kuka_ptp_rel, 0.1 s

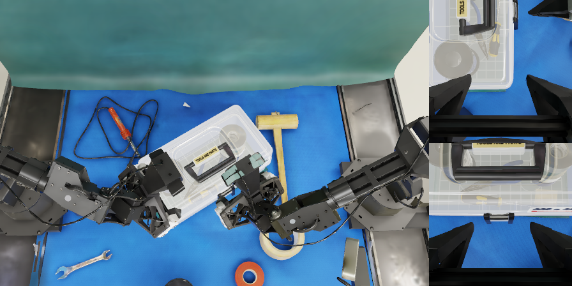R joints 23 6 20 -44 64 100, -26 -67 160, 54 34 -77, 54 -84 1, 65. L joints -22 -7 21 34 59 -67, -56 82 214, 31 -46 -83, -85 -53 -1, 65. Camera -282 2 1018, 40 -2 -91, -2 -100 2

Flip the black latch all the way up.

END
